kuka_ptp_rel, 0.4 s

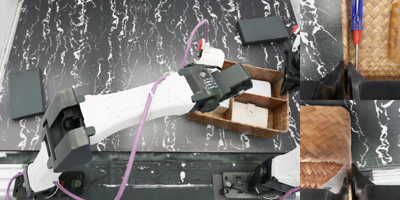R joints -18 102 78 -69 -2 -6, 266 -393 91, -4 2 -100, -21 -98 -2, 4. L joints -68 126 112 -57 -28 -49, 237 -121 99, 54 -10 -84, -22 -98 -2, 4. Camera -4 -1 700, 36 1 -93, 0 -100 -1

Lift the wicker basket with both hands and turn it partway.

R: PTP_REL {A1 0.13, A2 -0.10, A3 -0.05, A4 0.04, A5 0.10, A6 0.11}
R: GRIP(0.0)
L: PTP_REL {A1 0.02, A2 0.14, A3 0.07, A4 0.09, A5 -0.01, A6 -0.02}
L: GRIP(0.0)
